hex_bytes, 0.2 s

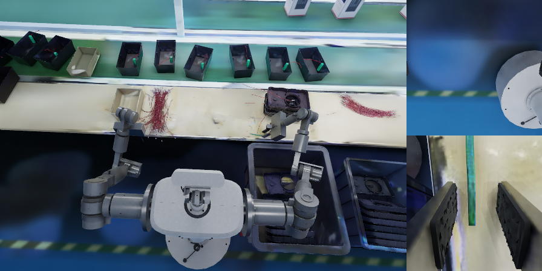R 420 1304 693, -42 91 7, 16 -1 99, 27. L -417 1300 648, 0 100 0, 100 0 -5, 94. Camera 1324, 1 89 46, 100 -1 0

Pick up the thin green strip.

7FA8067FD7F87FC801BAB800800800800800800000
